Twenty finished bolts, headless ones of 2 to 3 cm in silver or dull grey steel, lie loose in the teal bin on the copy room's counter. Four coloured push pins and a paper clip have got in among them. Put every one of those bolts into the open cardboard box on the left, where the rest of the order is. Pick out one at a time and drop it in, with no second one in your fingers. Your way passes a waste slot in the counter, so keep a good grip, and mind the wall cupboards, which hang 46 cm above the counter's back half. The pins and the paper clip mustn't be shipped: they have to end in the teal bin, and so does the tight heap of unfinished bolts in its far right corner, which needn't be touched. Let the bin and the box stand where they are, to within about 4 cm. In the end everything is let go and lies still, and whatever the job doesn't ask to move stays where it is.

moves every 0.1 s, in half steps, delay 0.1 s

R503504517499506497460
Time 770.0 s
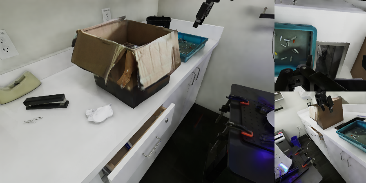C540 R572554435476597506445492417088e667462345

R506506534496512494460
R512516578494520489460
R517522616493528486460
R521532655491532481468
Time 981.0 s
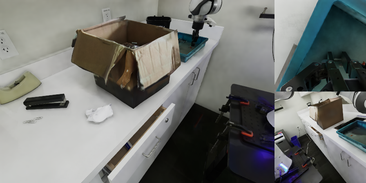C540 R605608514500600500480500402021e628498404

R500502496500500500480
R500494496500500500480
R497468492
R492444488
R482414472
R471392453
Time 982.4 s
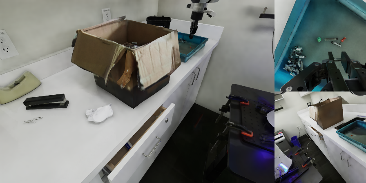C540 R597592509497600500482500402020e629490398

R515490478499504493490
R509492480
R506494487
R503498495
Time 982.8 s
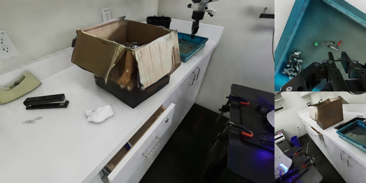C540 R599591507500600500481500402020e629488396

hold
R501502503
R500504504
R498502504
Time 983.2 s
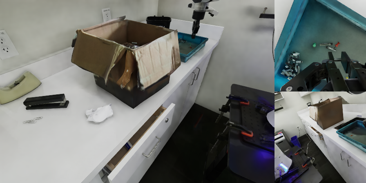C540 R599591506501600500480500402020e629487395

R498502504
R498502504
R498502504
R498502504
R498502504
R497486503
R496470500
R481432484
R468398470
R444370441
R426358417
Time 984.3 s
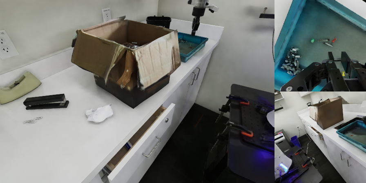C540 R596583504501600499481500402020e629485392

R413362398
R409376383
R408394374
R406408369
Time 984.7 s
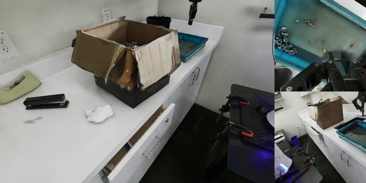C540 R582562491501600500481500402020e630477382

R404418365
R402424364
R400430364
R397436364
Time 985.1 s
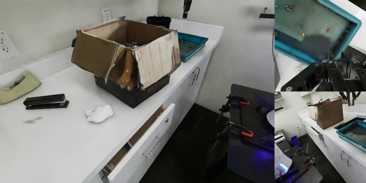C540 R566549472501600500481500402020e632471372

R397442364
R396448364
R395456365
R392460366
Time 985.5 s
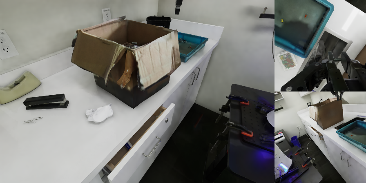C540 R548540451501600499481500402020e632469365

R389466369
R385470372
R382478373
R377488375
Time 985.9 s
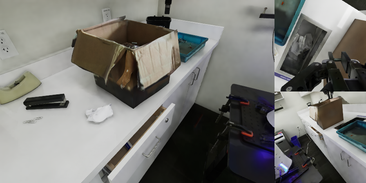C540 R531536429501600499481500402020e630468361

R375504380
R372518386
R385532405
R398538420
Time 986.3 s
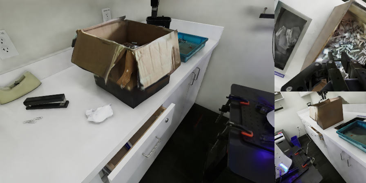C540 R515535408500600500481500402020e624470358

R422536449
R437530469
R457516489
R469506501
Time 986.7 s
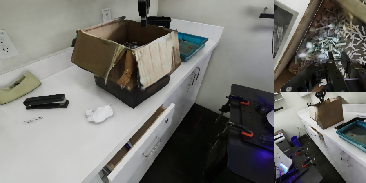C540 R505541398502600499481500402020e617473357

R475500506
R480498506
R482500505
R484502506
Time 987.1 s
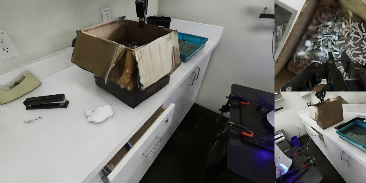C540 R504541398502600500481500402020e616474357

R488504503
R490504502
R495502502
hold
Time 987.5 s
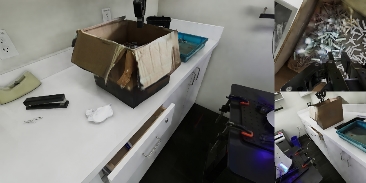C540 R502542398501600500480500402020e615475357

hold
hold
hold
hold
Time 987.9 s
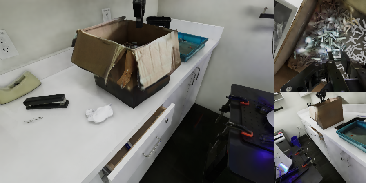C540 R501541399501600500480500402020e614475358

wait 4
R503498499500500500514
R503498499500500500509
R503498499500500500509
hold
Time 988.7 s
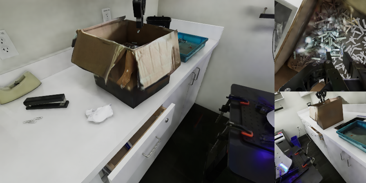C540 R501541399501600500480500402028e615475358

R513490510500508500500
R524482520500516500500
R552470550500526500500
R578462575500534500500
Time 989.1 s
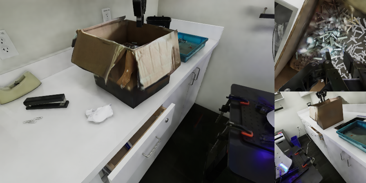C540 R502540401500600500476500403029e616475358

R609466603498540499500
R632474616496542498500
R642490621496546498493
R644502617495548497493
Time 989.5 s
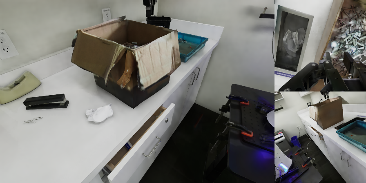C540 R515535419499600502458501409028e621472360

R638518612494552499494
R631528611496554500500
R623538610495556502500
R619544610497558503500
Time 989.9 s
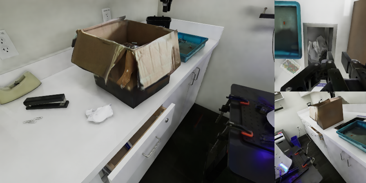C540 R536536440502600502435502424022e629469363

R614552610496558505500
R613558609496558505500
R608566609495558506500
R603572611495560506500
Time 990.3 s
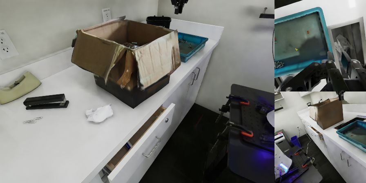C540 R555543459503600502416503446022e632469367

R596584612496558505500
R590590614497558505500
R585600616497556505500
R583604616497554505500
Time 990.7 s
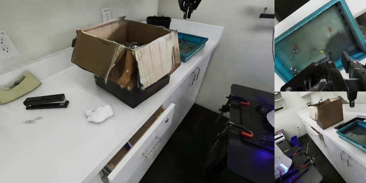C540 R573553477502600501404502473022e632472373

R581612615498552504500
R579614616498550504500
R571622614498546504500
R564628613499544502500
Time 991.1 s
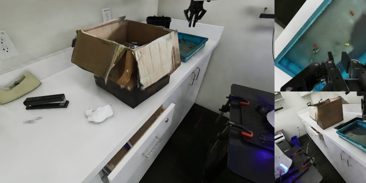C540 R589570493501600500400501498022e629478383

R552634601499538502500
R541636592499534502500
R523624570501524503500
R510610555501514503500
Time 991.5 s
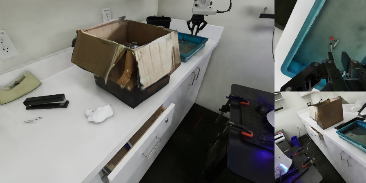C540 R600590506501600499401501517022e626487394

R496582538501506503500
R487558527
R483530518
R483512514
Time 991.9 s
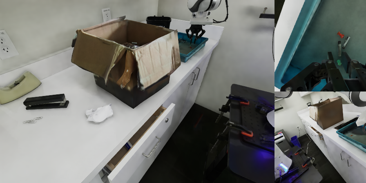C540 R602603510502600499402502521022e624495399

R485502513
R486500511
R487502509
R490504507
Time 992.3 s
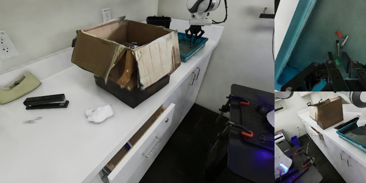C540 R601603511501600500402501521022e624496400

R496506505
R499504502
hold
hold
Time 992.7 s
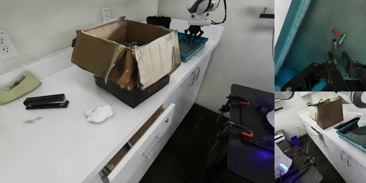C540 R600604512500600500402500522022e623497401

R502498496
R500496496
R500498496
R502498496
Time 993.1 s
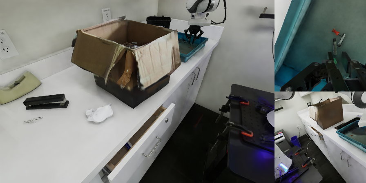C540 R600604512500600500402500521022e623497401

hold
hold
R500502500500490500500
R500506500500478500500
R500510500500480500500
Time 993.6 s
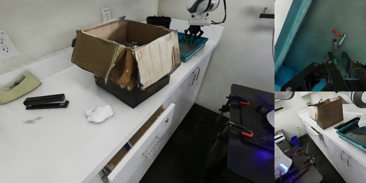C540 R600604512500600500402500518022e623497401

R499512502500486500500
R501512503501494498500
R501510503
R499508502
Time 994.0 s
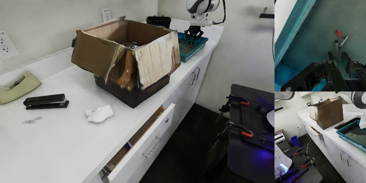C540 R600605512499600499401500512022e624497401

R498506504
R498504504
R500504504
R500504504
R502504505
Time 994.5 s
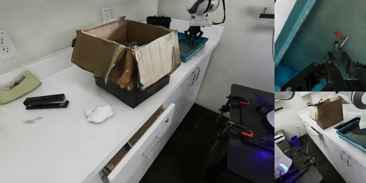C540 R600605511500600499401500512022e623498401

R502502505
R502500505
R503500503
hold
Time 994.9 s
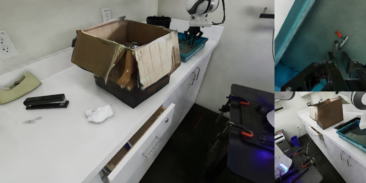C540 R600606512500600499401500511022e623498402

R501504503
R501508503
R499512502
R499512502
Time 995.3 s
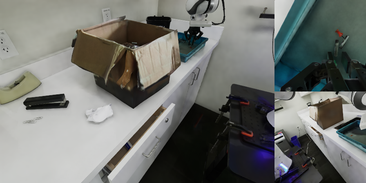C540 R600606512500600500401500511022e623498402

R499512502
R499510502
R499510502
R497508501
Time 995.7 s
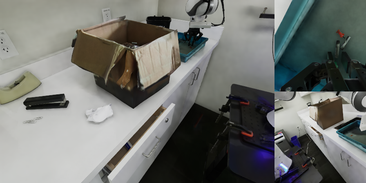C540 R600608512501600500401501511022e623499402

R498510499499500502478
R498512499499500502478
R500512500499500502481
R503512499500502500491
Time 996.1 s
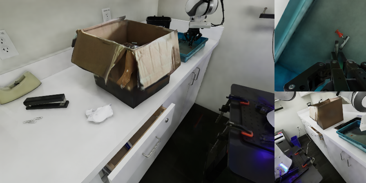C540 R600608512500600500401500511007e623499402

R504512500500502500495
R504512500498502499495
R504502500498502499495
R504494500
R503472499
R498450499
R487418499
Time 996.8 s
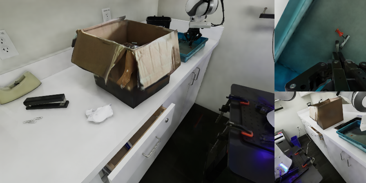C540 R600608513500600500401500511005e623499402

R478394494
R474396490
R472408485
R482438483
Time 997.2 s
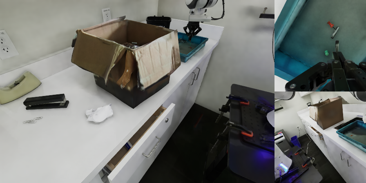C540 R597597515499600501400499510005e624498402

R491462481
R498478479
R502482481
R502482481
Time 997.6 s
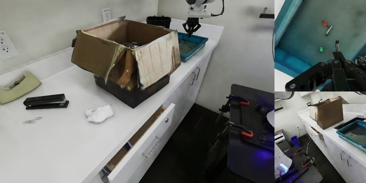C540 R595593515499600501400499510005e624497401

R502482481
R500482485
R500484487
R500488491
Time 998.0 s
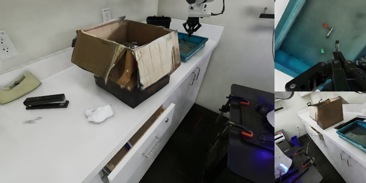C540 R595592514500600500401500511005e624496401

R501494494
R502500496
R503504497
R502506496
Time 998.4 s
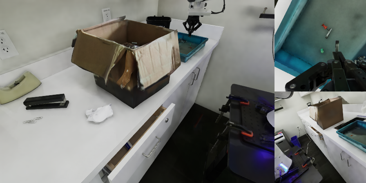C540 R595590513501600499401501512005e624496400

R502504496
hold
hold
hold
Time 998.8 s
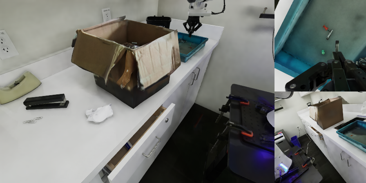C540 R595591513501600499401501512005e624496400

hold
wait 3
R498502504
R497486501
R496468498
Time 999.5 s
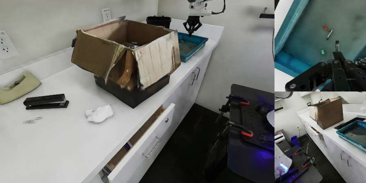C540 R595591513500600499401501512005e624495399

R483430479
R472400461
R450376426
R436366400
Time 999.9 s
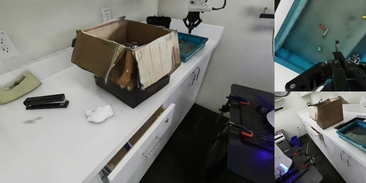C540 R592582511500600501401500511005e624491396

R425372377
R421384366
R419398361
R420410359
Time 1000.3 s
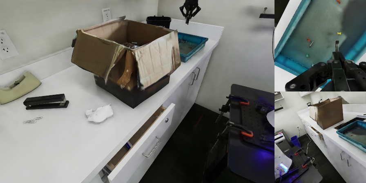C540 R578562496500600501400500510005e625481384

R418418358
R415424359
R411430358
R409434359
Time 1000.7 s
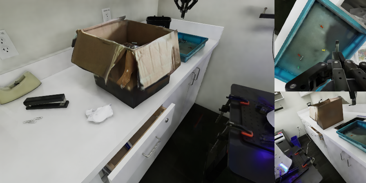C540 R563549475500600501400500510005e628473373

R406442360
R403446361
R403454363
R400458364
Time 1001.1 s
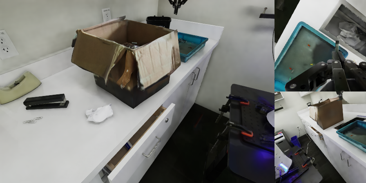C540 R547541453499600500400499509005e629469365

R399466365
R396470368
R392478371
R387484373
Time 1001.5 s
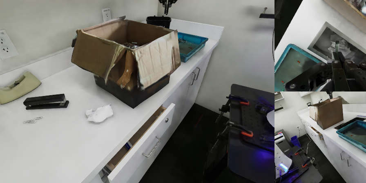C540 R530536430499600500400499509005e628468359

R384498378
R381512386500504496495
R391528408500504496495
R400538425501506494495
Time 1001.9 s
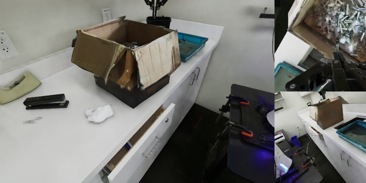C540 R514536408498600499400498509005e624470355

R422536455500506496495
R437530475502506496495
R455518497
R467508509
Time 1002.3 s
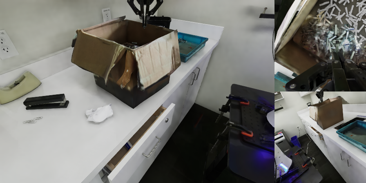C540 R505541397500600499400500509005e618473354

R475500515
R478498514
R480500515
R480502515
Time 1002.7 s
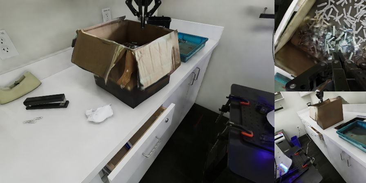C540 R504541397500600500400500510005e616473354

R483502514
R486498511
R492494507
R497490501
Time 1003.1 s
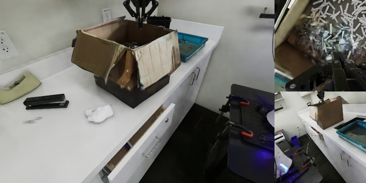C540 R502543398500600500401500511005e614475355

R501492498
R504494495
R504498495
R503502497
